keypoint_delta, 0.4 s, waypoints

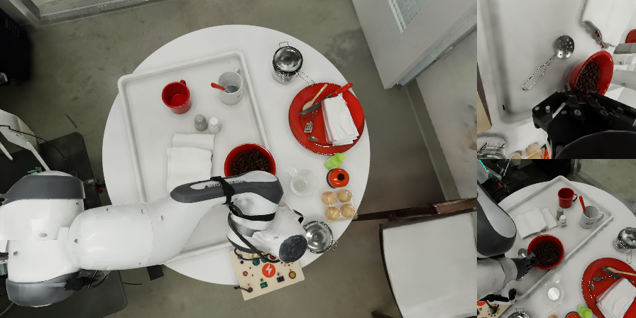R 57 985 111, -17 87 47, -30 -50 81, 7. Camera 1032, 0 98 21, 100 0 0

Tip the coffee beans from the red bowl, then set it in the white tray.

R494438508497498500501506489
